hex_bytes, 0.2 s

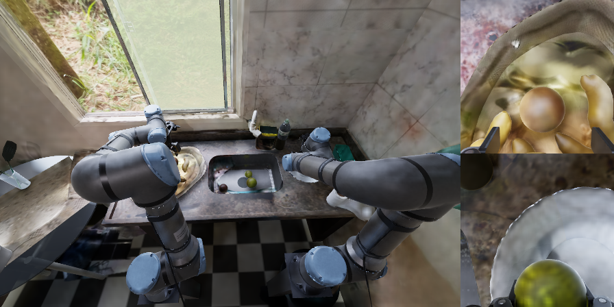R 398 873 657, 1 97 24, 97 4 -22, 58. L -358 824 685, 0 100 0, 97 0 -22, 88. Camera 1060, -1 77 64, 100 1 0

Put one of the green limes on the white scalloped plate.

80F82980C8047F8802CCD800800800800800800000
